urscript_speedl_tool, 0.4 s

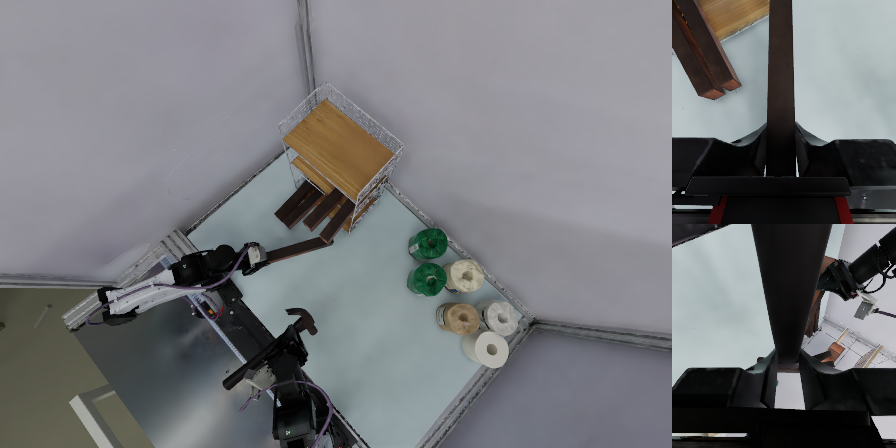R -124 882 -98, -36 74 56, -40 -67 62, 29. L -241 1004 130, 78 57 25, 30 -1 -95, 33. Camera 1124, 0 97 24, 100 0 0

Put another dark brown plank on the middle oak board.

speedl(in_tool([0.000, 0.000, 0.000, 0.00, 0.00, 0.00]), a=5) # right
rq_move(255) # right
speedl(in_tool([0.041, -0.055, -0.070, 0.70, -0.06, -0.35]), a=5) # left
rq_move(255) # left
